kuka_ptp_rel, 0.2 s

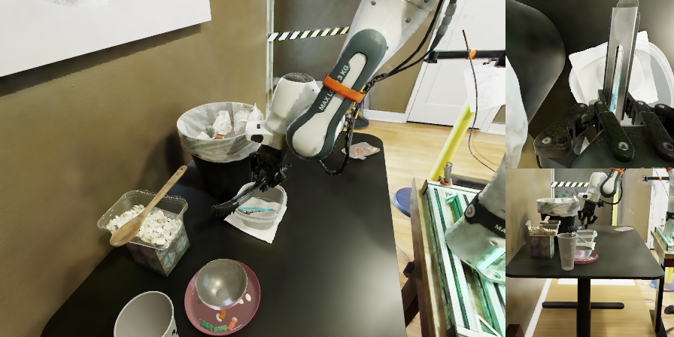R joints -8 22 7 -136 3 173 -73, 567 2 126, 26 5 -96, -90 38 -22, 29. Camera 345 556 642, 33 -73 -60, -92 -38 -4

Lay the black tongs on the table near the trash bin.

PTP_REL {A1 -0.01, A2 0.02, A3 0.02, A4 0.00, A5 -0.07, A6 0.10, A7 0.03}
GRIP(0.0)
